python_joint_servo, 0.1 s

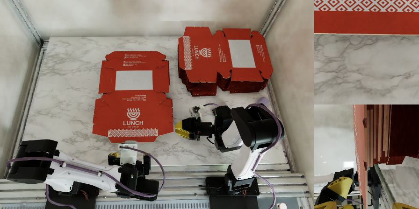R joints 12 105 13 68 -74 67, 213 -99 84, 6 99 -12, -1 -12 -99, 37. L joints -95 86 48 -60 -48 -100, 99 84 102, 74 0 -67, 0 -100 0, 93. Camera -136 0 967, 46 -1 -89, 0 -100 2
right.servo_j([0.207, 1.830, 0.220, 1.187, -1.294, 1.175])
right.gripper.move(0.037)
left.servo_j([-1.656, 1.499, 0.844, -1.042, -0.846, -1.743])
left.gripper.move(0.093)

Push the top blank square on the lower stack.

right.servo_j([0.175, 1.775, 0.184, 1.124, -1.276, 1.136])
right.gripper.move(0.038)
